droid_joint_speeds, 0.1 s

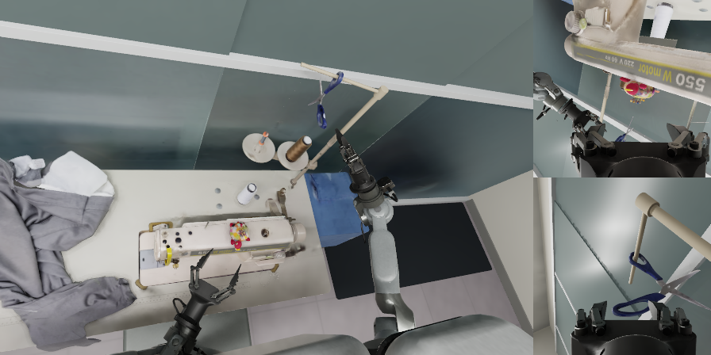R joints 122 -45 -140 88 93 -22 -52, 557 -306 500, 58 63 52, 79 -28 -55, 62. L joints 36 -33 73 -125 163 35 52, 295 -3 265, 79 -61 9, 61 75 -24, 89. Camera 154 213 1092, 39 -39 -84, -17 -92 35

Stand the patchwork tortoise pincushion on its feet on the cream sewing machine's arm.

done
